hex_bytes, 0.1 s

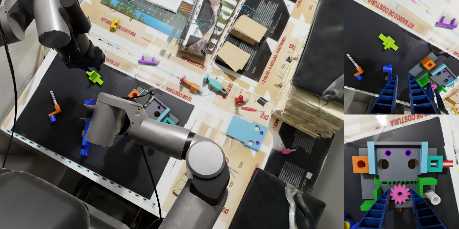R -114 903 177, 18 97 19, 76 -1 -65, 40. L -252 803 324, 7 100 -5, 100 -7 7, 20. Camera 971, 0 98 22, 100 0 0

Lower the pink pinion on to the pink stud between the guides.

7FA7F181C800800800BF1800800800800800800CD3
